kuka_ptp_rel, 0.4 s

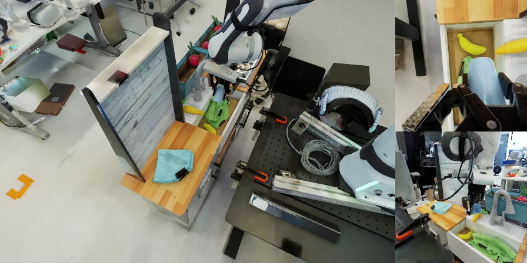R joints -14 43 -4 -112 28 150 49, 563 -154 133, 2 21 -98, 100 -1 2, 44. Camera 323 494 854, 27 -49 -83, -88 -48 0

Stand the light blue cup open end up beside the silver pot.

PTP_REL {A1 5.24, A2 2.68, A3 -11.99, A4 3.00, A5 -9.90, A6 3.94, A7 3.87}
GRIP(4.0)
